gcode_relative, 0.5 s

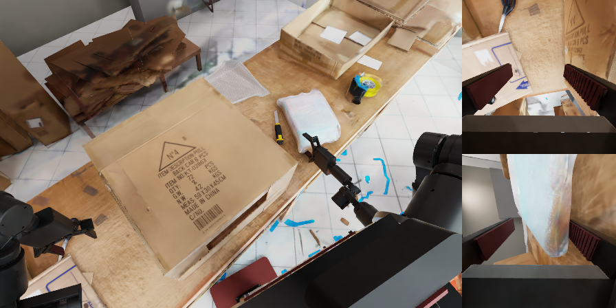R 481 -510 55, 92 -9 -37, -37 5 -93, 85. L 371 478 319, -1 1 -100, 5 -100 -1, 86. Camera 28 137 1110, 45 -23 -86, -46 -89 0

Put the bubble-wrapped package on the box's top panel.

T1 G91 G1 X3.9 Y-0.6 Z-0.4 A0.2 B-0.1 C-0.1 S83.2
